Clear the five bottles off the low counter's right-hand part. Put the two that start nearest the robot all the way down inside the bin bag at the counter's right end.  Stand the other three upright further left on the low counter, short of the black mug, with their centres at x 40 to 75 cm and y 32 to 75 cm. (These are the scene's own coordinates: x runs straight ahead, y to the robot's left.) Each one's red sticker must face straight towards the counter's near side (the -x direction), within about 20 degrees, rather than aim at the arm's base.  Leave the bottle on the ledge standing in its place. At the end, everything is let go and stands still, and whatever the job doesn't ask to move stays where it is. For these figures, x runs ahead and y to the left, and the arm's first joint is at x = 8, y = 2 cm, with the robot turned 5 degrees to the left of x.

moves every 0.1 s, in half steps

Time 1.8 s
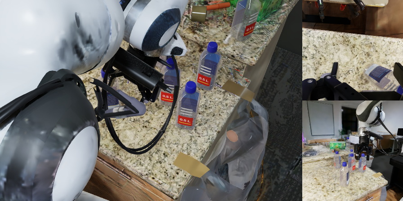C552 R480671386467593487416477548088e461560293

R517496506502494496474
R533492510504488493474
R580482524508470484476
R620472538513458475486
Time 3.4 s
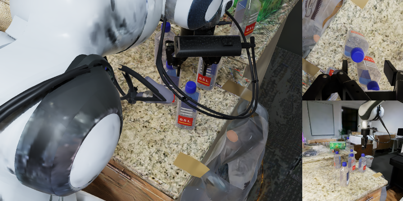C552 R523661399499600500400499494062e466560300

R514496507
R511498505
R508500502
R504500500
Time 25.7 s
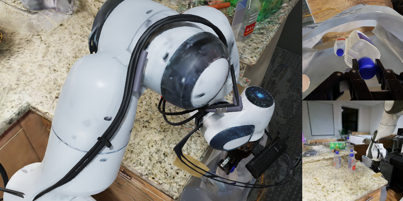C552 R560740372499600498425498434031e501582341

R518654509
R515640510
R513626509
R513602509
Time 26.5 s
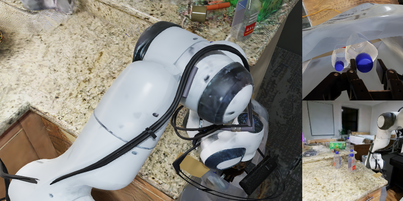C552 R561767372499600498425498433038e515604350

R504516509505500498509
R502514505
R500514504
R498514504
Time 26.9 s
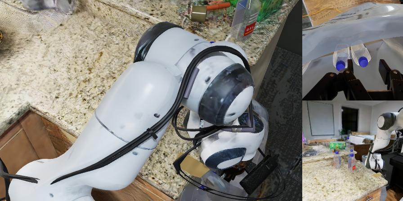C552 R562768373499600499426499433047e516604350

R499514502
R500510500
R500506500
hold
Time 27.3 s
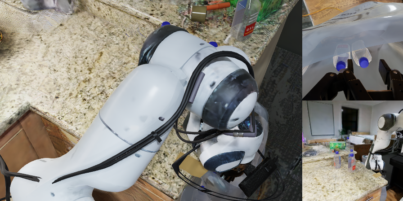C552 R562770373500600500425500433047e517605349

hold
R501496503
hold
hold
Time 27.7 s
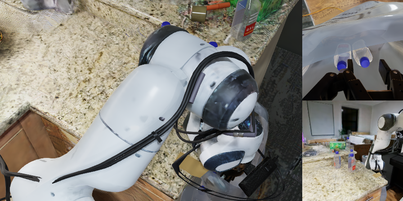C552 R562770374500600500425500433047e517605349

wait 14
R498482499
R496466498
R495424497
R493386496
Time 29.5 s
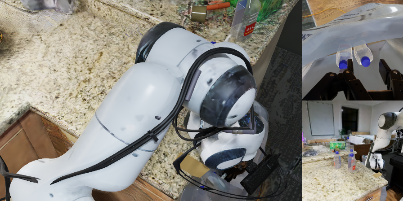C552 R563765374501600500426501433047e515601348

R490344497
R487316496
R481300493
R479296489
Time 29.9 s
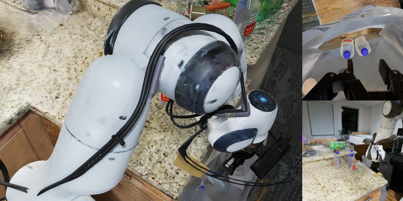C552 R565741376501600501426501432047e504585341

R477298484
R478302482
R480304481
R484306483
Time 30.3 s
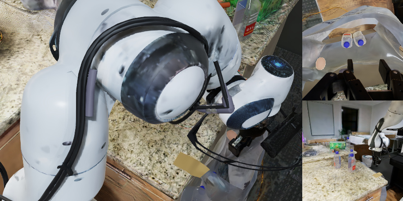C552 R563711376499600501427501432047e489570326

R487308482498512499500
R490310484496520498500
R486312493496528498500
R485312504495532497500
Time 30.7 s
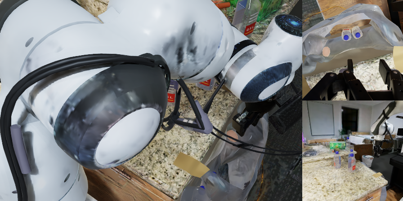C552 R561687375498600503423500437047e479563311

R462336535495536497515
R441362560493538496515
R414412591491536496513
R398452610491534496500
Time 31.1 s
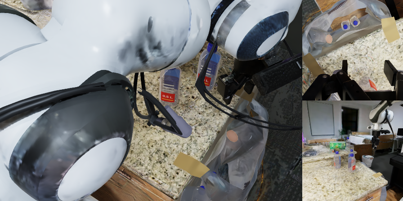C552 R549663386497600504413500451062e470560302

R393486619489534495500
R392502622491534496500
R395508624491534496500
R397508630493534496500
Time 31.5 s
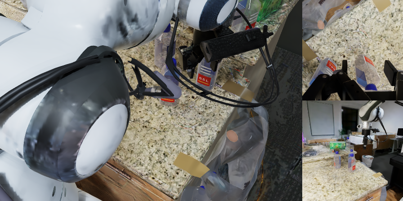C552 R531661401499600503408500462062e468560304

R408510626495532497500
R416510623495530497500
R441510600496526498500
R462508580496522498500
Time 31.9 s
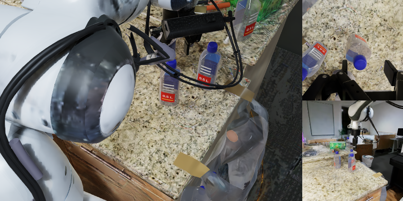C552 R513662419500600502404500474062e468561311

R490508551496516500500
R506506532496512500500
R514504521496510500500
R515502514496508498500
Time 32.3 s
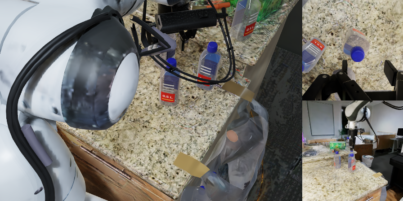C552 R511662422499600502403500476062e469562315

R514502512496508498500
R514504512496508498500
R513504509496506498500
R513504506
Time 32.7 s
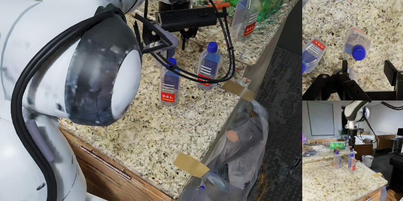C552 R511662423499600501402499479062e469562316

R510504503
R506500501
R504498497
R502498496
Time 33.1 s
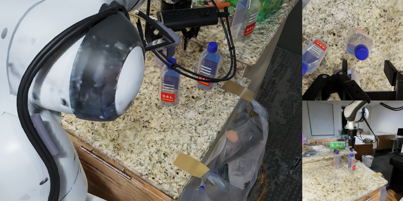C552 R512663424500600500402500480062e470563318

R500498496
R500498496
R499498497
R499498497
R499498497
R499498497
R499498497
R499498497
R499498497
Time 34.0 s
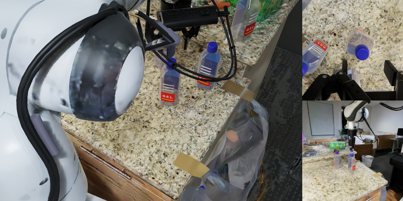C552 R512663424500600500402500480062e470563317

hold
R497500496
R497502496
R499502497
R499502497
R499518497
R499532497
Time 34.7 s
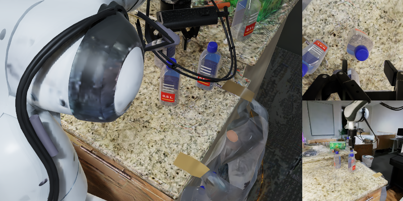C552 R512663423500600499402500480062e470563317

R500560500
R502584505
R503588513
R505584516
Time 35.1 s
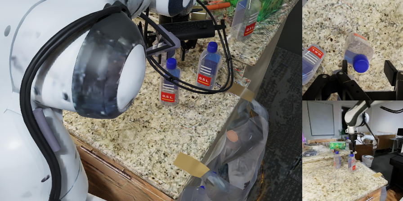C552 R511673422500600498402499480062e471563319

R506556519
R506532519
R506514519
R506506519
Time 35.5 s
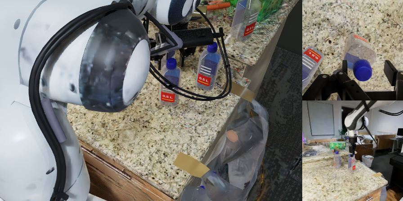C552 R511677422499600498402499480062e472564321

R504508518505500498460
R504508518505500498460
R504510513503500499460
R504510511503500499460
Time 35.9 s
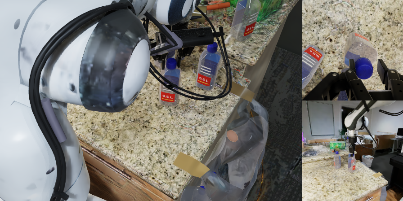C552 R512677422500600499402500480041e472564321

R504510511503500499460
R504510511503500499469
R504496511503500499470
R502482510503500499470
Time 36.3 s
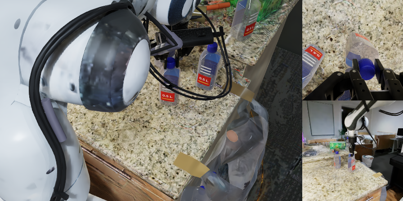C552 R512677423500600499402500480031e472564321

R489458517500502500470
R474436525
R437438545500508500490
R403450559499512502490
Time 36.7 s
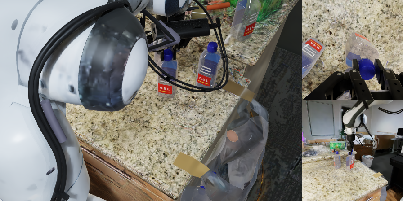C552 R508672428501600501402501482031e471564321

R373470575497516501490
R357486585496518503490
R355496593495518502490
R359502597493520501490
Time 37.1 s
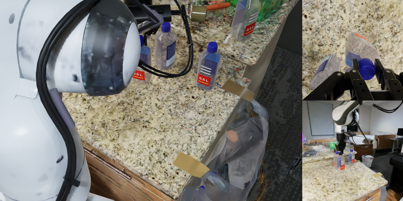C552 R489669438500600503401501489031e468564324

R362504601493520501490
R363504604493520501490
R364504606493520501490
R364504606494520499490
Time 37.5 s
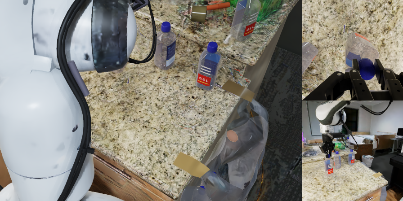C552 R467670451500600502400500499031e466569335

R363504608494520499490
R360504609494520499490
R371504601494520499490
R383504596494518499490
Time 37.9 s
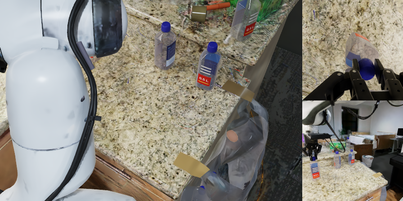C552 R443671466500600502400500509031e462577349

R412502577494514499490
R438500561496510500490
R467498539496506500490
R487496522495504497490
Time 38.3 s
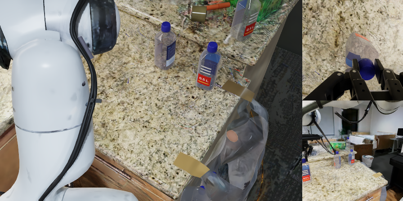C552 R433672474499600502401499514031e459585357

R496494512495502497490
R497492505
R496492503
R496494498
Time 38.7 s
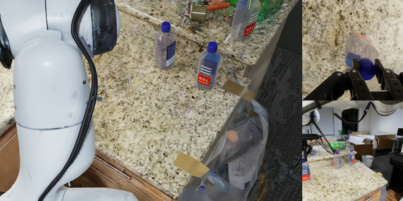C552 R433671475499600501401499515031e458586358

R496496500
hold
hold
hold
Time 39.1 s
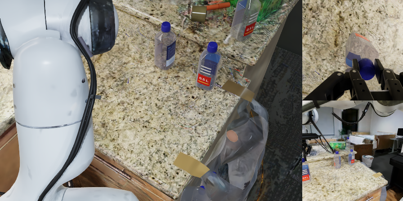C552 R433671475500600500401500515031e458587359

hold
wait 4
R501508498
R501518498
R501532498
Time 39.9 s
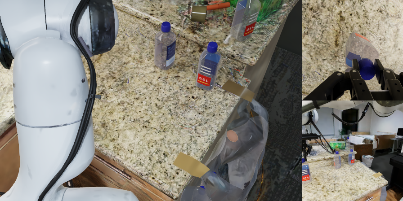C552 R433672475500600499401501515031e458588360

R501542498
R500542500
R499538502
R498526504
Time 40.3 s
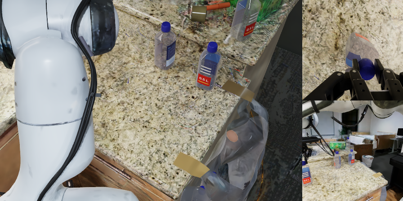C552 R433677475501600498401501515031e458589361

R498516504
R499512502504500500532
R501514503504500500532
R501514503504500500532
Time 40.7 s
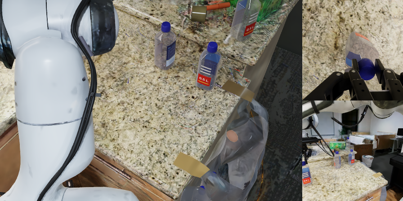C552 R433677475501600498401501515037e458589361

R500512500504500502530
R500494500504504502521
R500476500504506502513
R504436497502514501500
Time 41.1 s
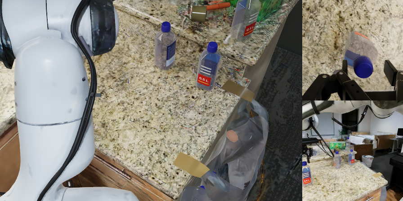C552 R433678476500600499401501516062e458589361

R509402496502522501500
R539394488500528500500
R568402480499532502500
R611436471496536503500
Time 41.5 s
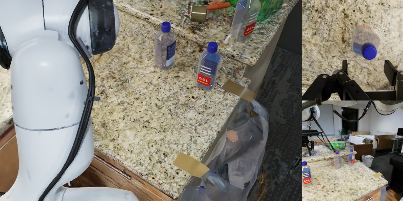C552 R438666477502600502404502527062e458586358

R640468465496538504500
R660492457495540506500
R667504452496540509500
R664504450498540508500
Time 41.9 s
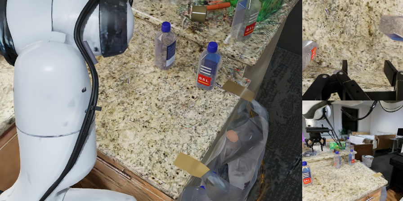C552 R466662474504600500412503547062e465582354

R659502455500540509500
R654500456501540507500
R652498460503538508500
R639500464503536508500
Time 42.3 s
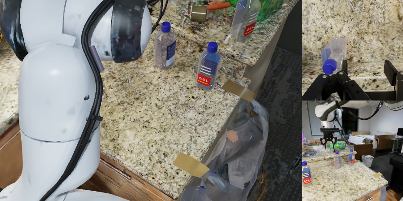C552 R493663468503600499423504564062e472580352

R627500470503534508500
R590500476503526508500
R559500485504520506500
R523500494504512506500
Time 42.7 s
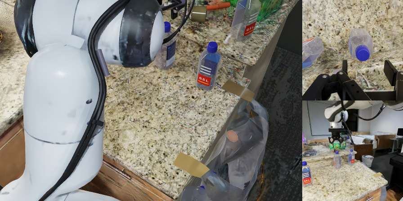C552 R510663464503600498432503573062e476580351

R500500500504506506500
R487500503504504506500
R487500503503502508500
R487500503503502508500
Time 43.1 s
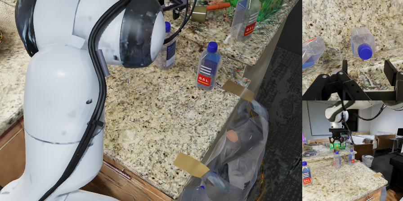C552 R510663464503600498433503574062e476580351

R487500503503502508500
R490500502504502506500
R496500500
hold
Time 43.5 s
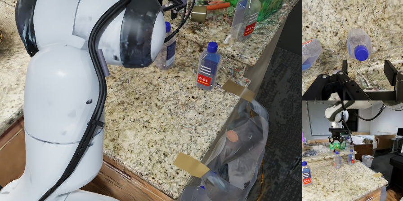C552 R509663465500600500434501575062e476580351

hold
R500500496
R497498496
R497498496
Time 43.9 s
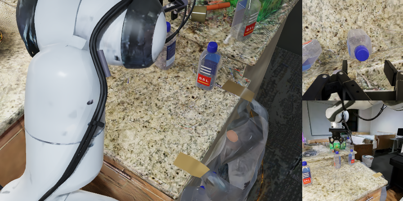C552 R509663465500600500434500575062e477580350

R499496497
hold
hold
hold
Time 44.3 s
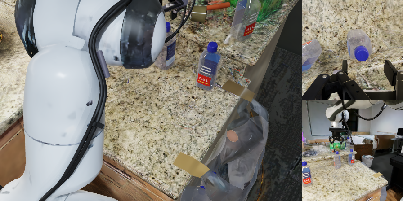C552 R509663464500600500434500575062e477579350

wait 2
R502516501
R502530501
R500560500
R501584503
R500584504
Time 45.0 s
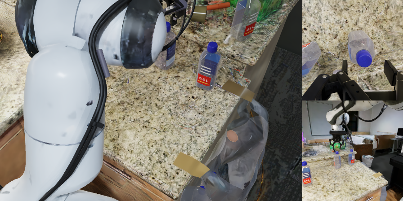C552 R509670464500600500434500575062e477580350

R499576506
R501550507
R500526509
R500510509500498500460
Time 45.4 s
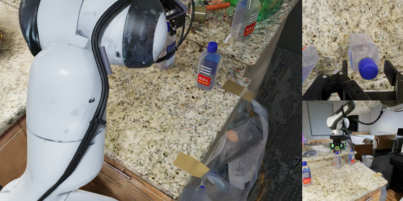C552 R509678463500600500434500575062e477581352

R500504509500498500460
R500504509500498500460
R500504509500498500460
R500504509500498500460
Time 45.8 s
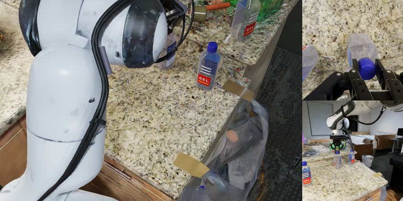C552 R509678463500600500434500575031e477581352

R500504509500498500469
R500488509500498500470
R500472509500500500470
R483450503500490500490
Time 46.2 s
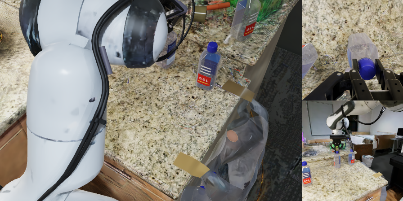C552 R509676465500600501433499574031e477581352

R464434495498478499490
R417444478496448500490
R378458463496422498490
R346476450495402497490
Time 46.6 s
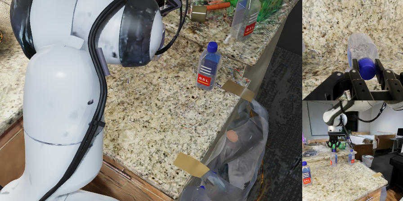C552 R497670466498600502416497554031e474579350

R333490436494392495490
R333496432497386492490
R339498433500384491490
R344498435502382492490
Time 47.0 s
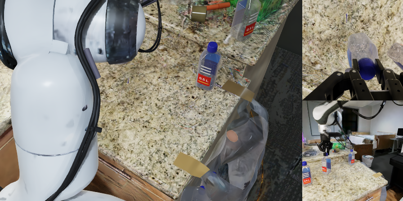C552 R468670461496600500400496499031e468574345

R348498437502382492490
R359498443502390492490
R371500449504396491490
R407498458504420491490
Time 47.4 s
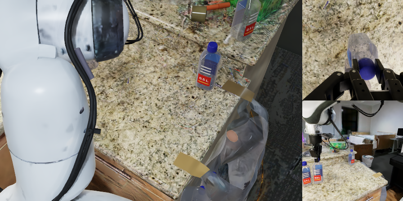C552 R443671455496600499416496446031e463572341

R441498466504440491490
R479496476502464492490
R504494484502480492490
R517494488502490492490
